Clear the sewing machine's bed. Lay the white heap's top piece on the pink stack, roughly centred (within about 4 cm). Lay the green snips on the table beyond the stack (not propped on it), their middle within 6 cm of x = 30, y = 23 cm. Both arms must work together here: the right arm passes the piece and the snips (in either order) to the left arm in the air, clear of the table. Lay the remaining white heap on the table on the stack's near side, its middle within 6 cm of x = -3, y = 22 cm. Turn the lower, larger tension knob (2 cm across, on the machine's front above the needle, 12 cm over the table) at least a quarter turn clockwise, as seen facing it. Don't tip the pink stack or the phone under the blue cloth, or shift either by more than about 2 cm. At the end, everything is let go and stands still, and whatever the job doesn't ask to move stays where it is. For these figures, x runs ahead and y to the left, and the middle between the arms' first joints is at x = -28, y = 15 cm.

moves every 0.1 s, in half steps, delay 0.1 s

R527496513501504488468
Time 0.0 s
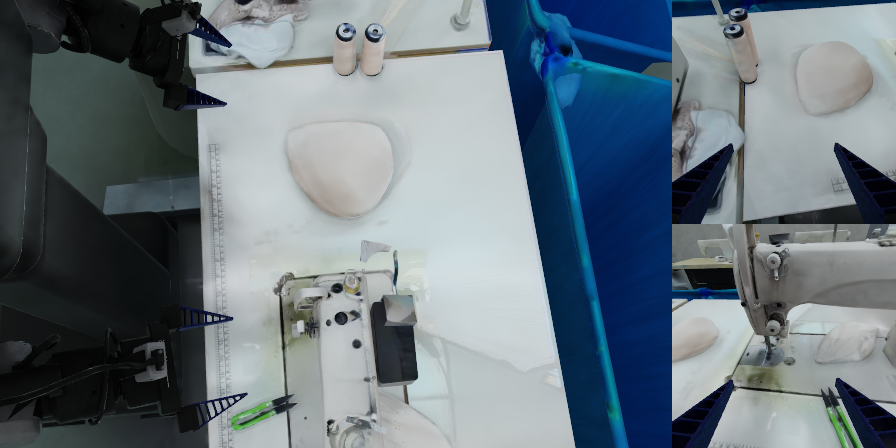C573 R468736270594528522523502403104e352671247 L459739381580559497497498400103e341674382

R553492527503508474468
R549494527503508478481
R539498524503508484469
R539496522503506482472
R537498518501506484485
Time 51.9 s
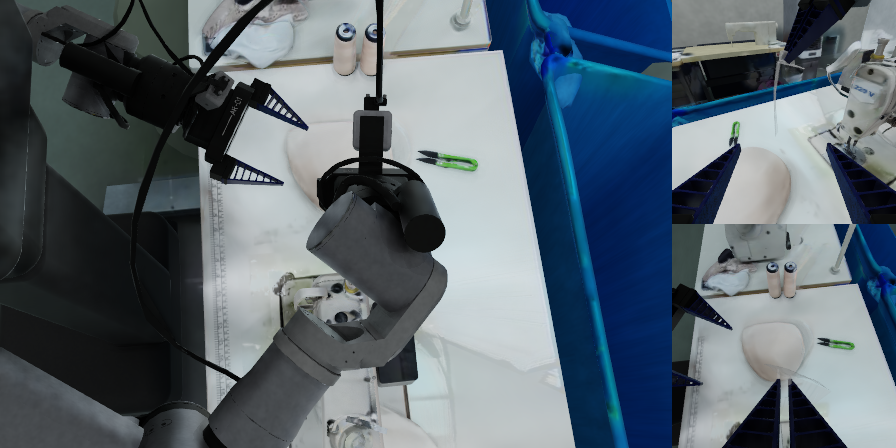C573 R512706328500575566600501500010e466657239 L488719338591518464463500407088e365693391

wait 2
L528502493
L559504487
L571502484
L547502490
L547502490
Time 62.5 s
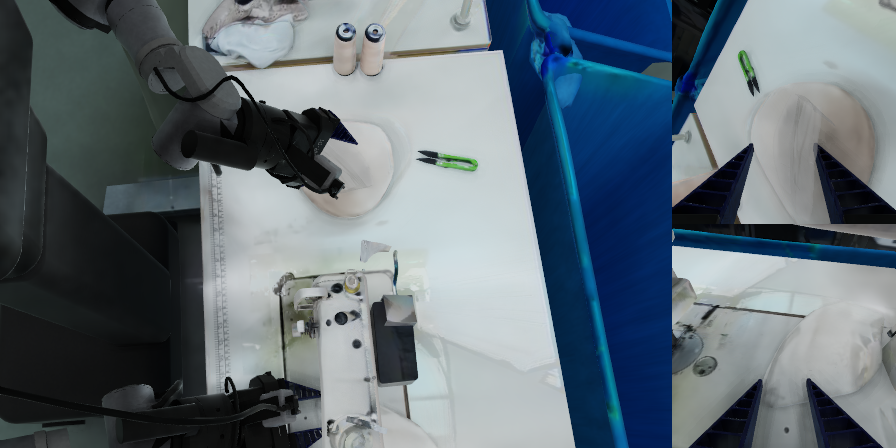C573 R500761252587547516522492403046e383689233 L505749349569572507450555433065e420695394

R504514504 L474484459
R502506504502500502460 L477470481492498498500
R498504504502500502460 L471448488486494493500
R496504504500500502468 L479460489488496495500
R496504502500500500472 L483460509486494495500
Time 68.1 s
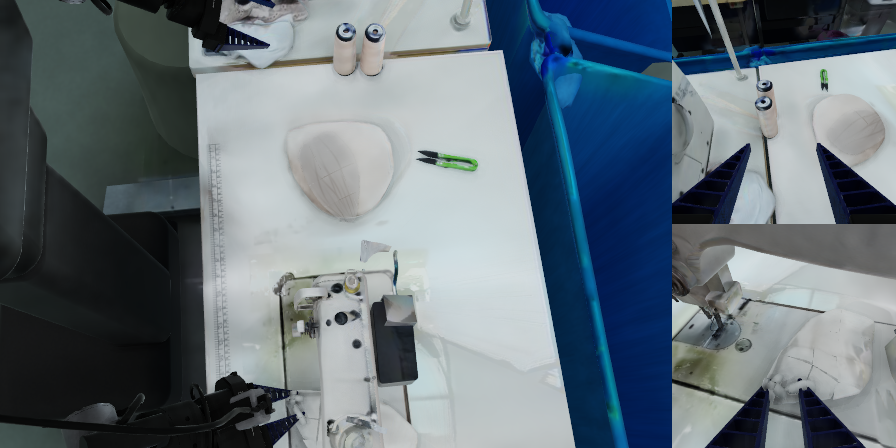C573 R488754255580553528534497406028e380675218 L477722392588546492491500400068e359665424

R446454541495472516490
R435446553493466518490
R435448555493466518490
R445450563493464518490
R454450570493464516490
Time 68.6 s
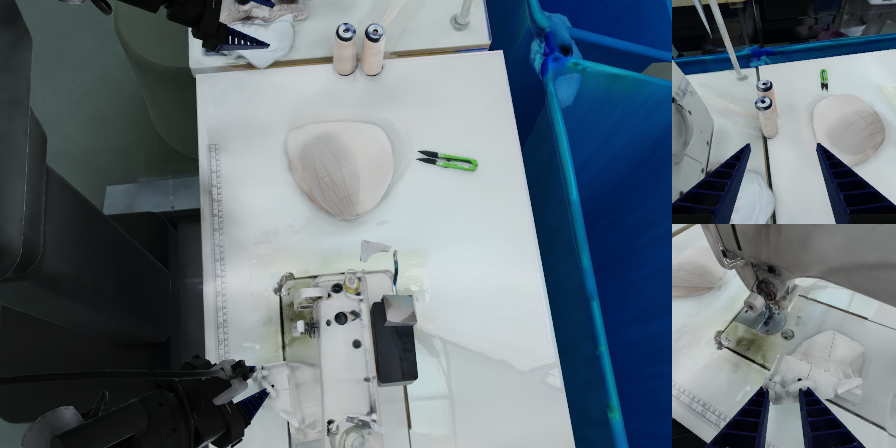C573 R475742265563565543557499418028e386659205 L477722392588546492491500400068e359665424

R474456571494466508490
R486464569494470504490
R491470564494474502490
R495470566496474502490
R497470566496474504490
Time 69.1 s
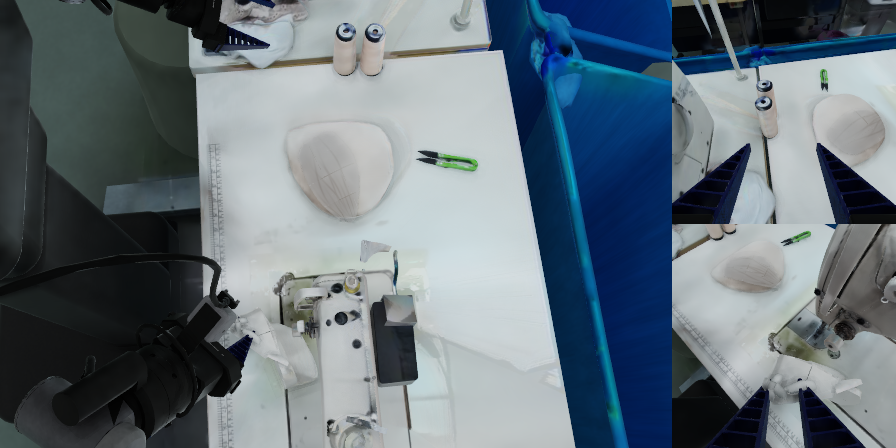C573 R470733282545572553577499436028e403652199 L477722392588546492491500400068e359665424

R499468566494474502490
R497470566494472502490
R496470570496472502490
R499470566496474502490
R496472568496474502490
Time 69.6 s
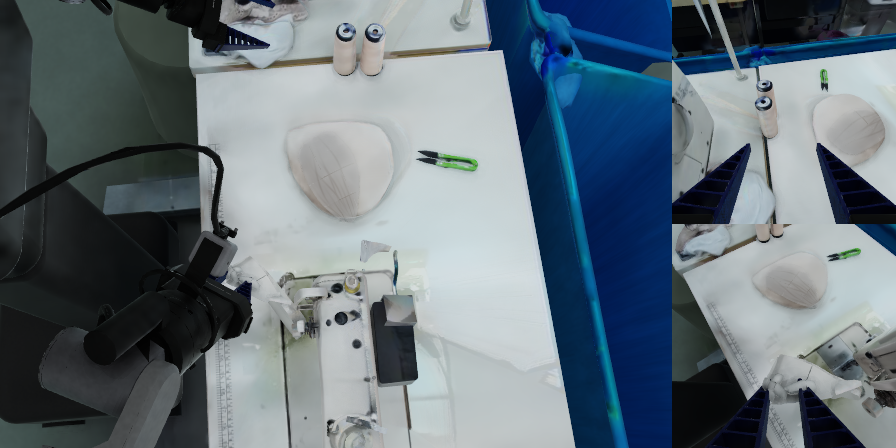C573 R468725299529576558590500456028e421658203 L477722392588546492491500400068e359665424

R498474570494474502490
R498476568494474502490
R496476568494472500490
R494480568492472498490
R495484560494474498490
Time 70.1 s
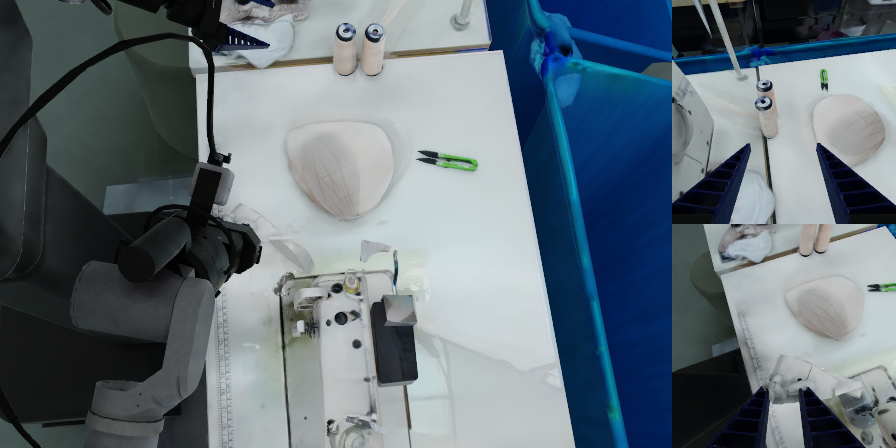C573 R467719317513580559598500479028e441665215 L477722392588546492491500400068e359665424

R495488560494474498490
R495490566492474498490
R493488562492476498490
R493490560492474498490
R491490566492472500490
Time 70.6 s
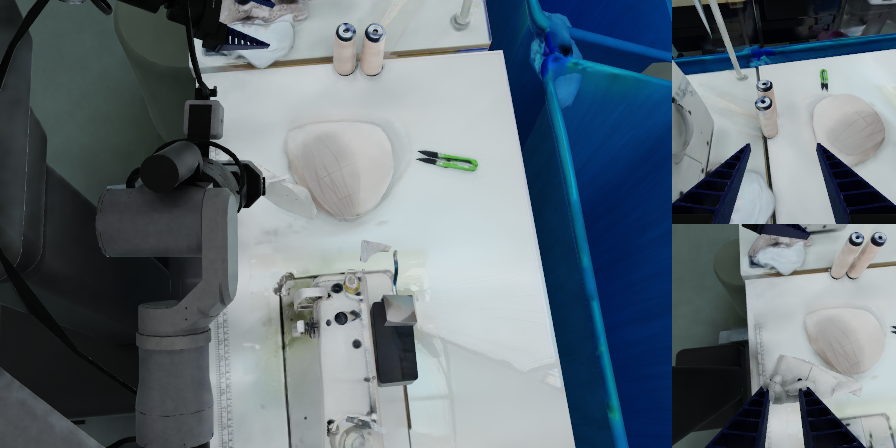C573 R464716333501583556600498502028e457668234 L477722392588546492491500400068e359665424

R493492560492476500490
R495492558492476498490
R493490564492472498490
R493490560492476498490
R495508556490474497490
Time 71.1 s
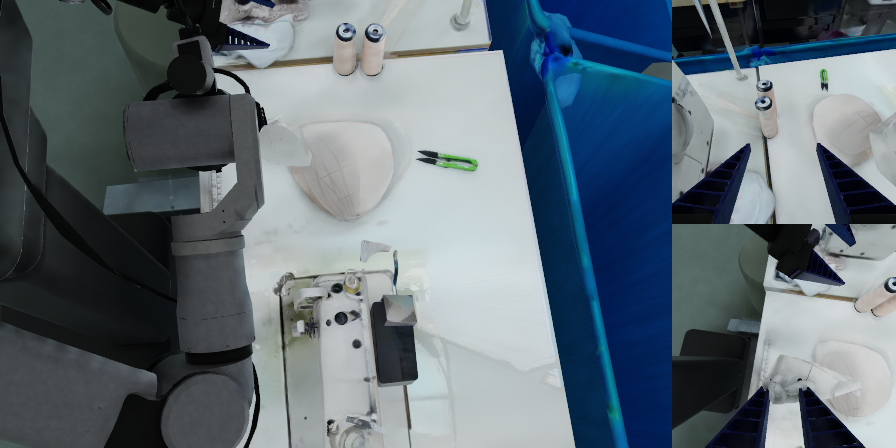C573 R462713349489586549596498526028e467665254 L477722392588546492491500400068e359665424

R493524560490468499490
R496522540492478500490
R498540506494488500490
R495562486494488500490
R491566483494488500490
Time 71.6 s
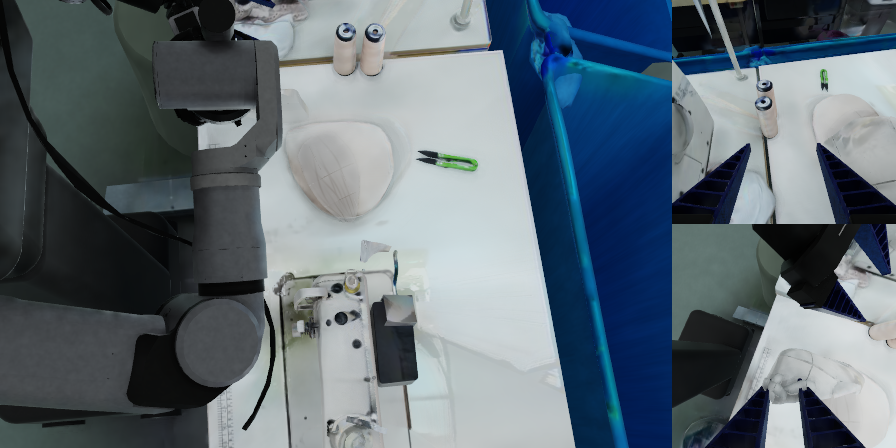C573 R461719358480589541589499545028e468663268 L477722392588546492491500400068e359665424

R489556471498494500490
R488552455
R489546451
R486544455
R487548451
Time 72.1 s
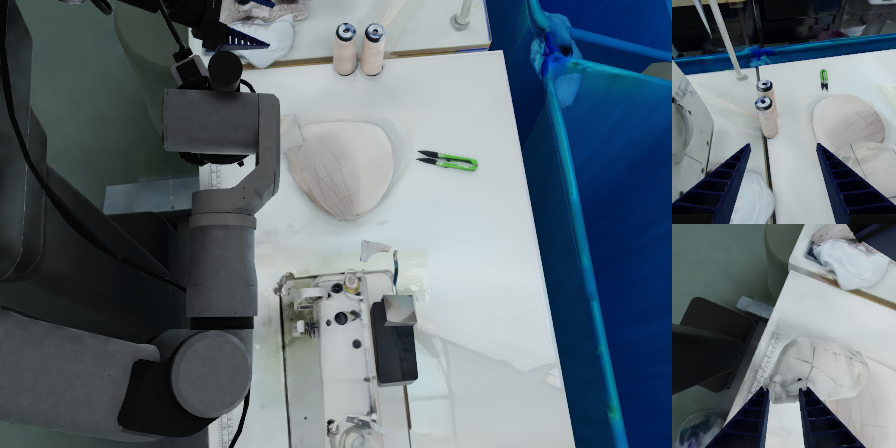C573 R459732349479590539588499548028e465669260 L477722392588546492491500400068e359665424

R486546453
R486548455
R486552455
R488542461
R488540465
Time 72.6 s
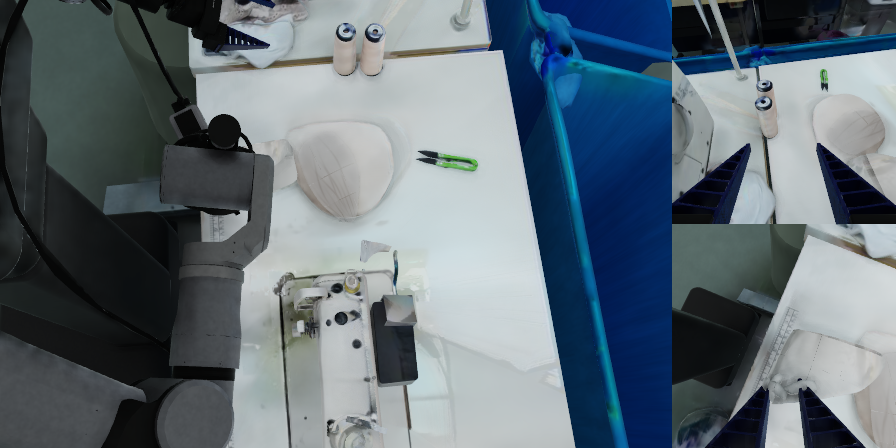C573 R456744338479590539588499548028e459674249 L477722392588546492491500400068e359665424

R490548461
R488552459
R490544467
R493536474
R495522484
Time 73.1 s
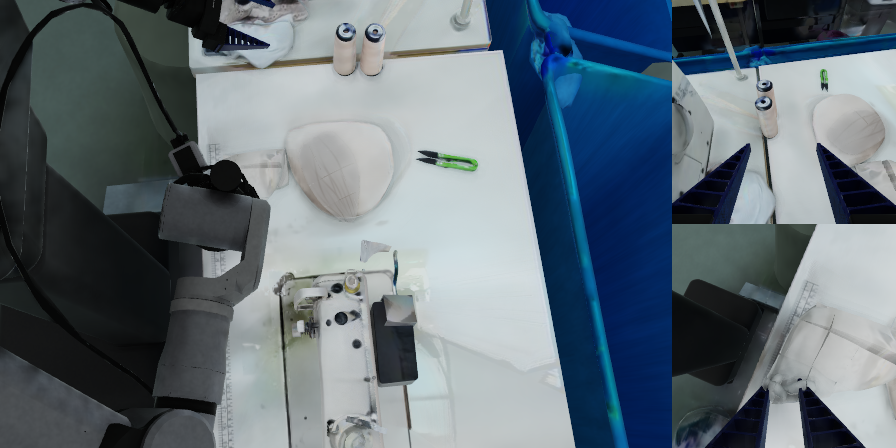C573 R454755329479590539587499548028e454677242 L477722392588546492491500400068e359665424

R497518486
R497518486
R497520484
R497518488
R497516488
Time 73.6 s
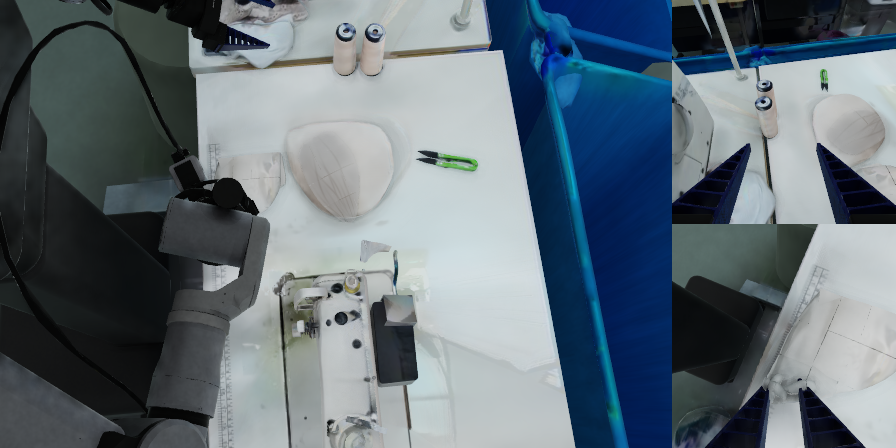C573 R453759326479590539588499548028e452678239 L477722392588546492491500400068e359665424

R497514488
R497514488
R497516486
R495516486
R495512488
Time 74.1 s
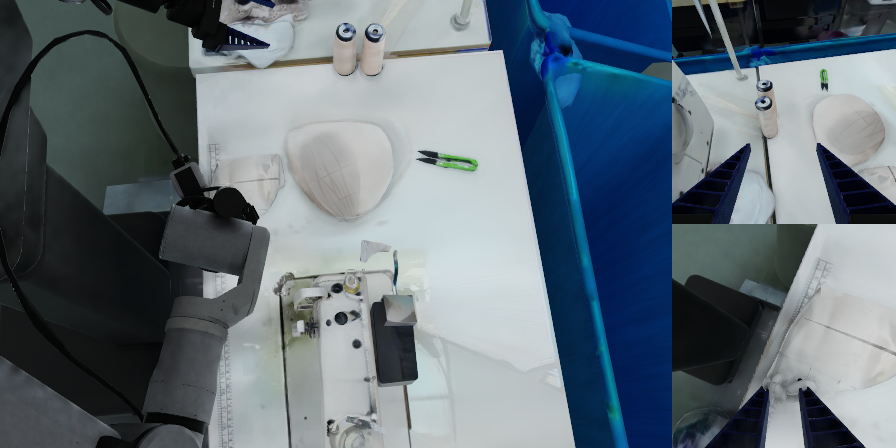C573 R453761325479589540588499548028e451678238 L477722392588546492491500400068e359665424

R495508490
R496508492
R496508492
R496506494
R498504496
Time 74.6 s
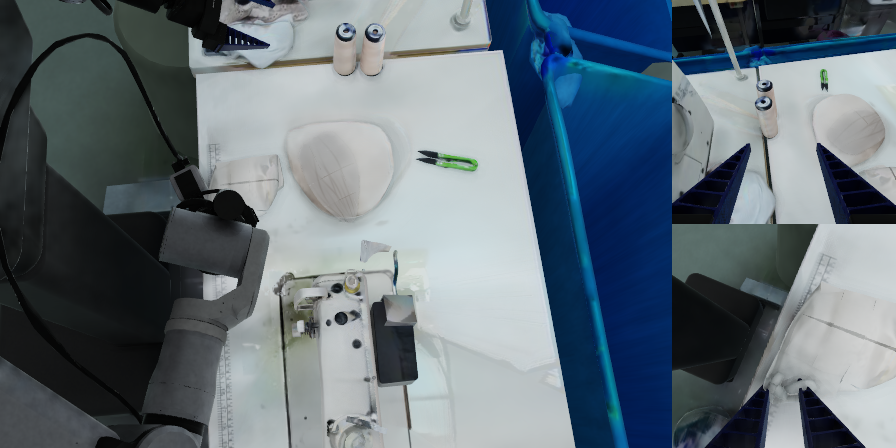C573 R453762324479589540588499548028e451678238 L477722392588546492491500400068e359665424

R498502496
R498502496
R498502498
R498502498
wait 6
R498502498498500500535
R498502498498500500535
R500498504502500500527
R504494508504500500508
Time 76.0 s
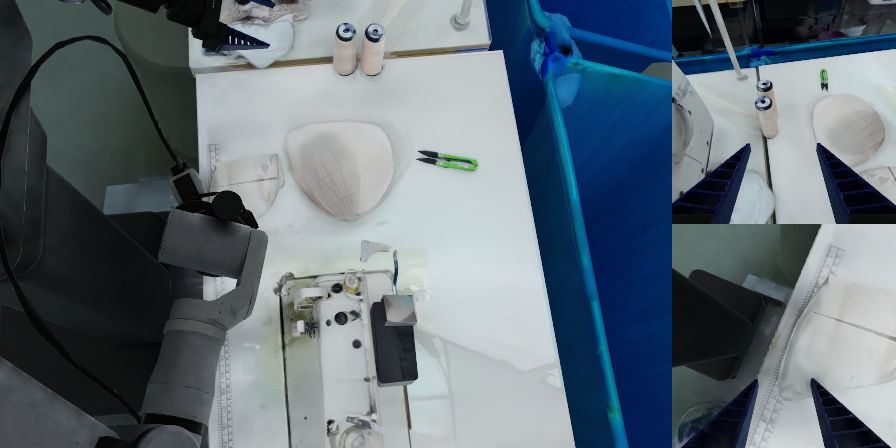C573 R452763323479590538587500549057e451678238 L477722392588546492491500400068e359665424

R504496504
R504498502
hold
R503462486
R501426472
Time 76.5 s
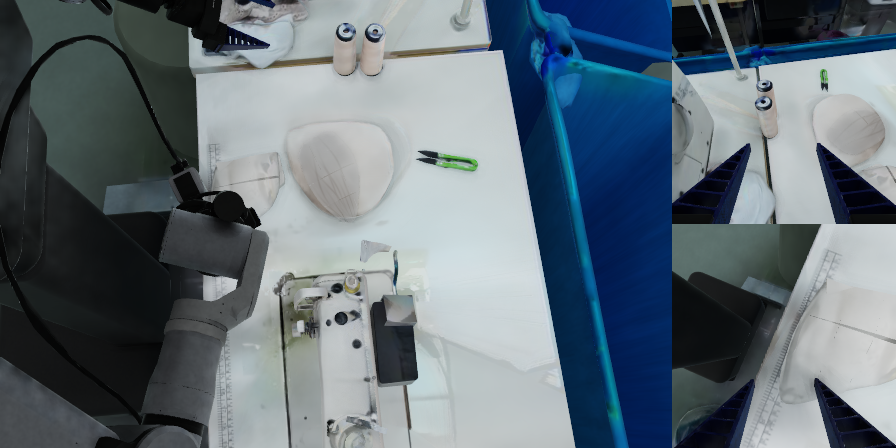C573 R452761323478590539587500549062e451677237 L477722392588546492491500400068e359665424

R511418475504506498500
R515424483508514500500
R525434489512524503500
R528442493514530505500
R532446496516534505500
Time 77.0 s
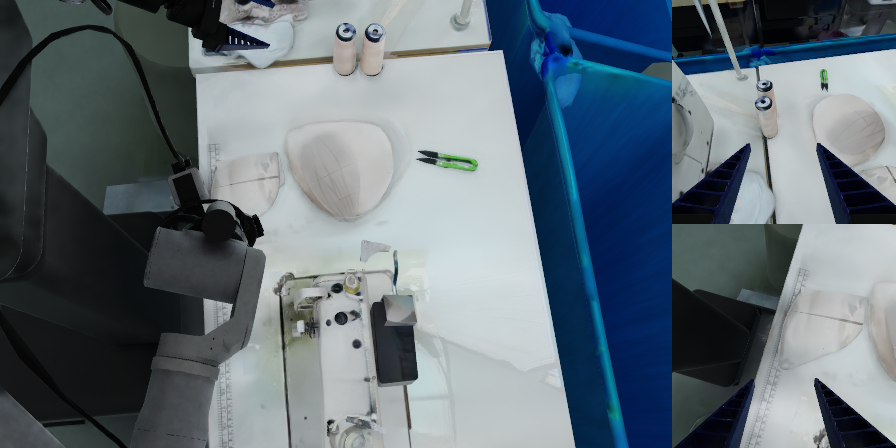C573 R457743318483587547593499536062e450669225 L477722392588546492491500400068e359665424

R534446498516534505500
R532446498516534505500
R534444496516534503500
R518468497510518503500
R504492500
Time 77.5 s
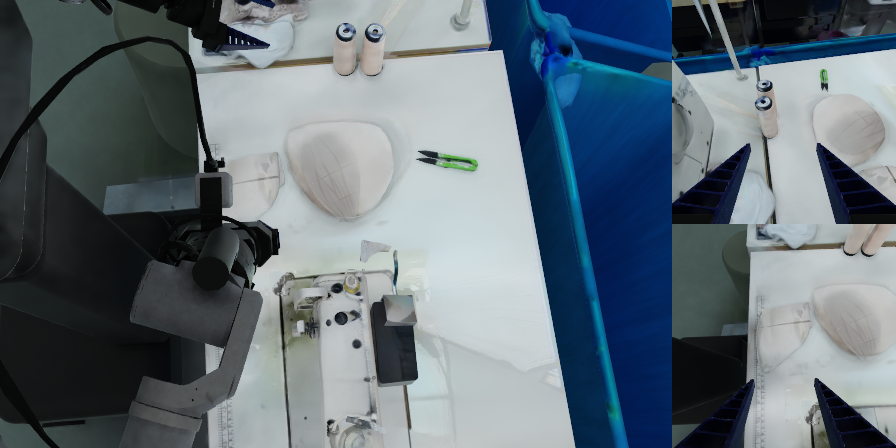C573 R466729317497579561600500506062e444664216 L477722392588546492491500400068e359665424

hold
hold
hold
hold
hold
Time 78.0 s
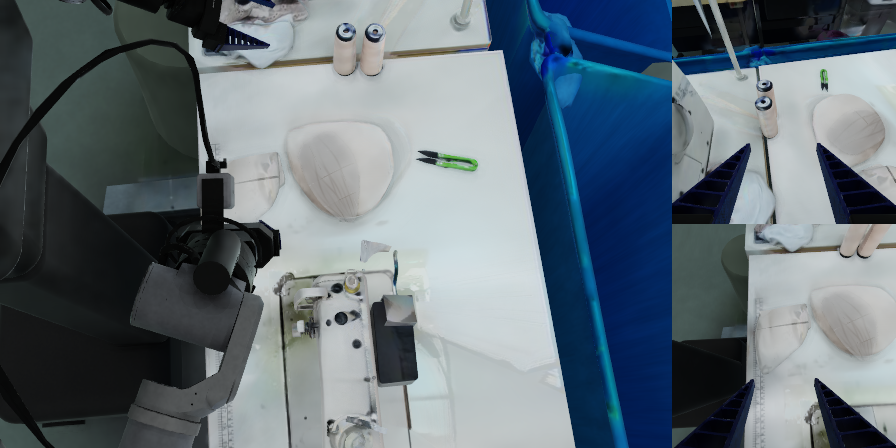C573 R466729317497579562600500505062e443663215 L477722392588546492491500400068e359665424

hold
hold
hold
hold
hold
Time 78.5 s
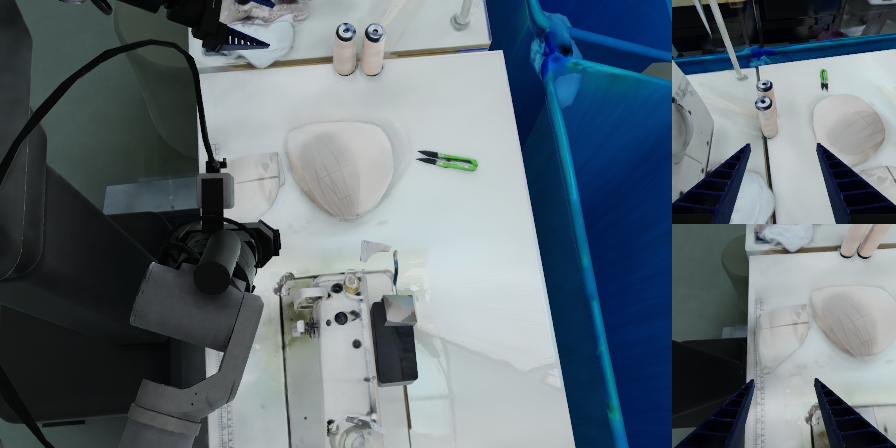C573 R466729317497579562600500505062e443663215 L477722392588546492491500400068e359665424

hold
hold
hold
hold
hold
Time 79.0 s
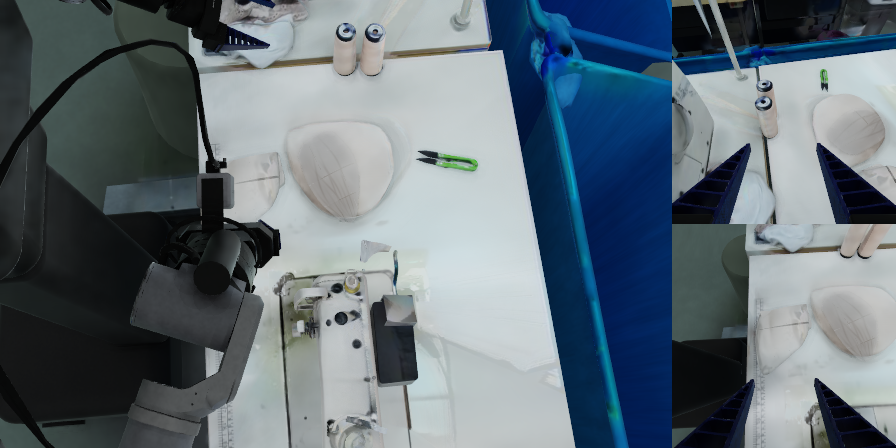C573 R466729317497579562600500505062e443663215 L477722392588546492491500400068e359665424

done
